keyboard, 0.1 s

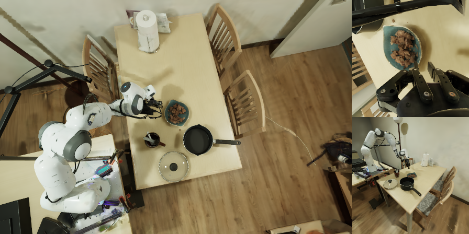R -107 1247 366, 46 89 -6, -87 46 18, 28. Camera 1368, 1 97 23, 100 -1 0

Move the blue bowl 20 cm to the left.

> f2 w2 e1 x1
